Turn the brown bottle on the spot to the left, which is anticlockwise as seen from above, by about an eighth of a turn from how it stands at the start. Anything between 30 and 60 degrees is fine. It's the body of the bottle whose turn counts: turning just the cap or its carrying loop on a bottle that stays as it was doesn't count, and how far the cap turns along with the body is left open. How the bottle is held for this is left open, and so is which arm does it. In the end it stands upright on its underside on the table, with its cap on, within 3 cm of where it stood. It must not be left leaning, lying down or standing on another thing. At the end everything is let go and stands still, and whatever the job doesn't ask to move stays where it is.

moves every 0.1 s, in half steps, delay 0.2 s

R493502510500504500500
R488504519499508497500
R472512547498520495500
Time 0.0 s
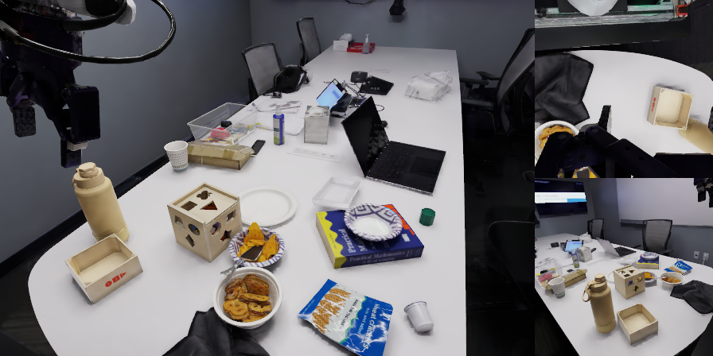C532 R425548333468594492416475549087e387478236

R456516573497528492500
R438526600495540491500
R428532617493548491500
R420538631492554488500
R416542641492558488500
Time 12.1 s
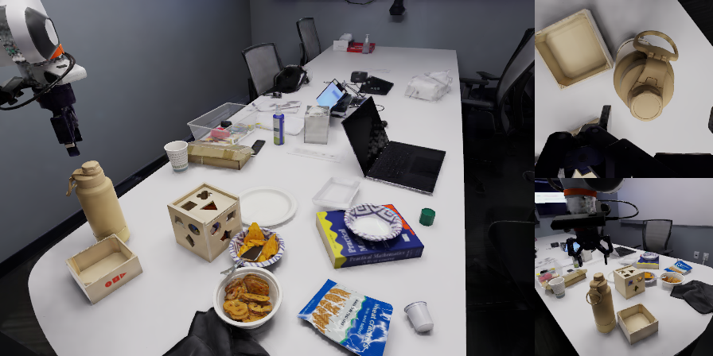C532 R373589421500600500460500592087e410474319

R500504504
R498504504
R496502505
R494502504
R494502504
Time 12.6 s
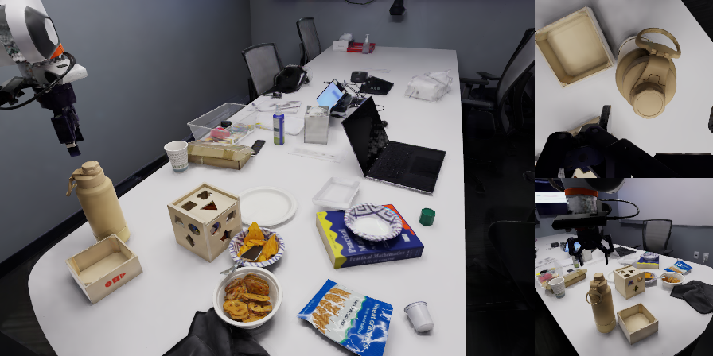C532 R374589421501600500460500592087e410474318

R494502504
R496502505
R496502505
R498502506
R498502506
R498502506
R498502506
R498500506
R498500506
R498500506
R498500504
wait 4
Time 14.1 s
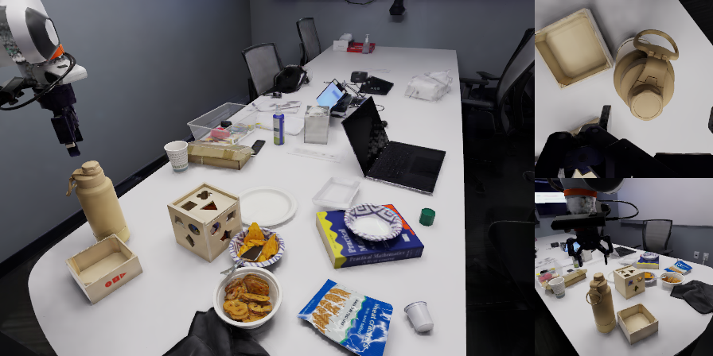C532 R374589422500600500460500592087e410474319

hold
hold
hold
hold
hold
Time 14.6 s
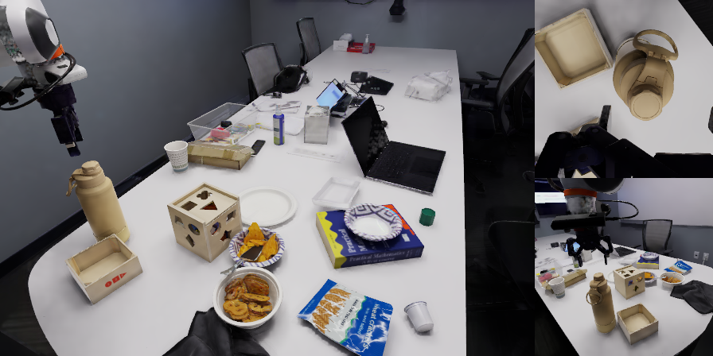C532 R374589422500600500460500592087e410474319

done
